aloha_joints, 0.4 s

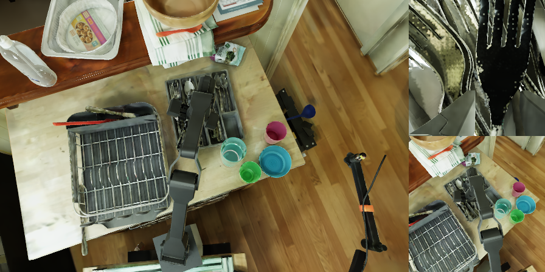R joints -30 135 114 -64 -20 4, 442 -190 43, 25 25 -94, -50 -79 -34, 24. Camera 62 -118 1086, 27 -10 -96, -33 -94 0
[-0.529, 2.353, 1.995, -1.117, -0.345, 0.065, 0.28]

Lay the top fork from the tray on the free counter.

[-0.525, 2.371, 2.017, -1.132, -0.342, 0.066, 0.00]
